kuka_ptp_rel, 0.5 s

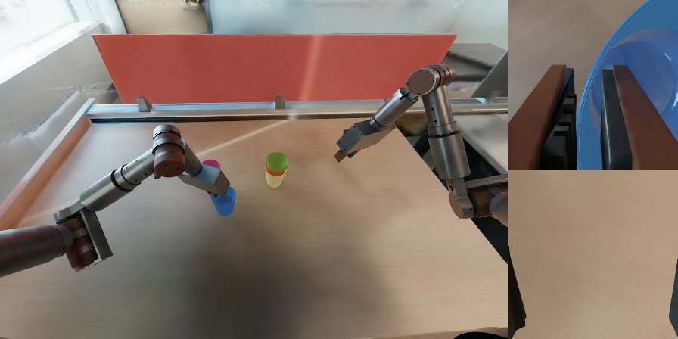R joints -45 60 83 -95 49 119 5, 661 -311 193, 19 23 -95, 46 -88 -12, 43. L joints -126 -88 142 -106 -27 106 -49, 578 111 106, 19 -22 -96, -45 -89 12, 7. Torso joints 465. Base. Head 0 47. Camera 153 1 678, 67 -3 -74, -2 -100 2

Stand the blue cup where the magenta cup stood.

R: GRIP(43.9)
L: PTP_REL {A1 -3.78, A2 -13.74, A3 4.81, A4 15.57, A5 4.67, A6 -3.82, A7 -3.16}
L: GRIP(0.0)
